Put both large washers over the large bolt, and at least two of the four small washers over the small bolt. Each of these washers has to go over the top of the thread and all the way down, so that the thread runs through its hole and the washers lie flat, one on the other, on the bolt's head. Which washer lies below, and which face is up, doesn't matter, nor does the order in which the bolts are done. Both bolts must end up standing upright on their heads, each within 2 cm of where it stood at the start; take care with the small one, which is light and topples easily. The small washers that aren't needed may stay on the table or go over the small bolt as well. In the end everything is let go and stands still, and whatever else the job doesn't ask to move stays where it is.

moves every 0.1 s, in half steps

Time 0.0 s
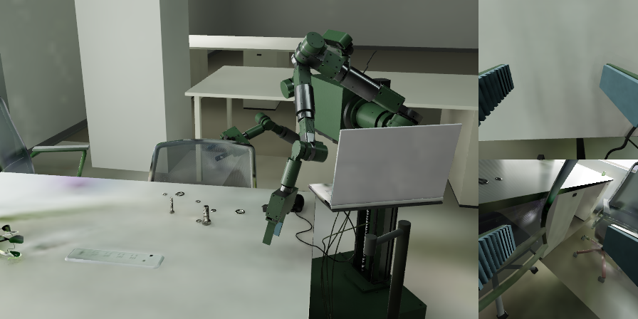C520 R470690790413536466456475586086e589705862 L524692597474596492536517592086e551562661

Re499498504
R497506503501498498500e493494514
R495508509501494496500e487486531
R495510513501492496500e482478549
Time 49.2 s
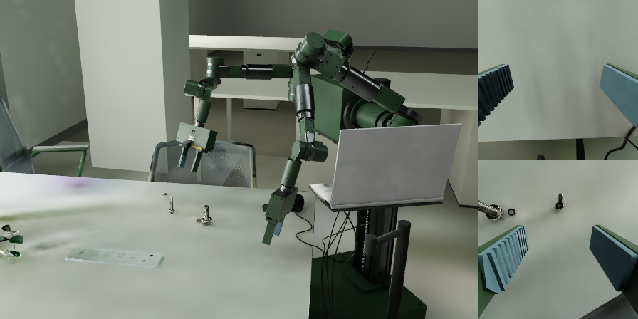C520 R453670689473591468424500565060e474606795 L524692597474596492536517592086e551562661

hold
hold
hold
hold
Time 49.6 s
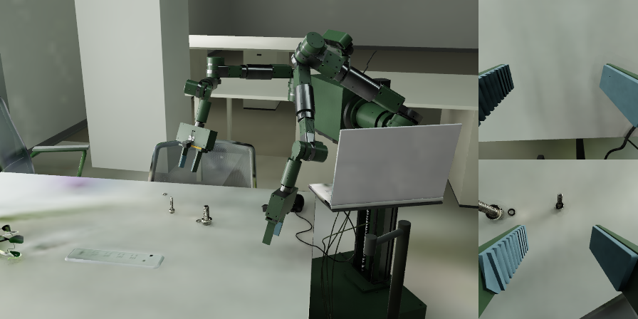C520 R453670689473591468424500565060e474606795 L524692597474596492536517592086e551562661

done
